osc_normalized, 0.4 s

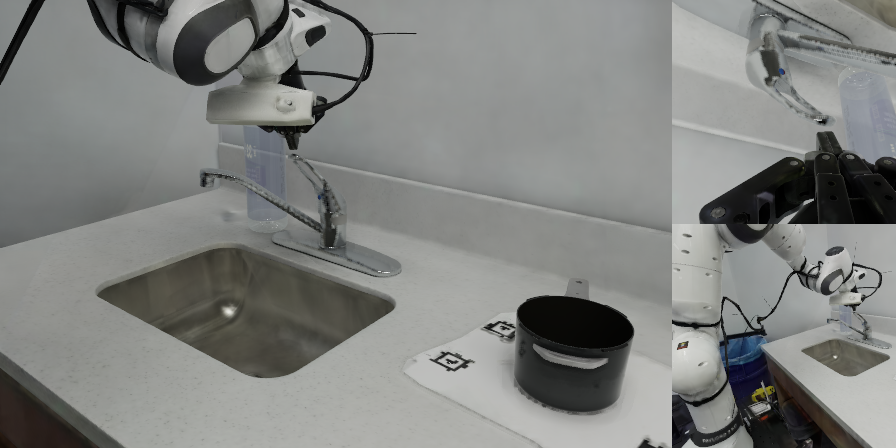R 734 141 343, 58 25 -78, -42 91 -1, 1. Camera 41 -448 530, 76 56 -33, 59 -81 0

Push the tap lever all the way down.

[-0.133, -0.049, -0.102, 0.000, -0.004, -0.001, 0.97]
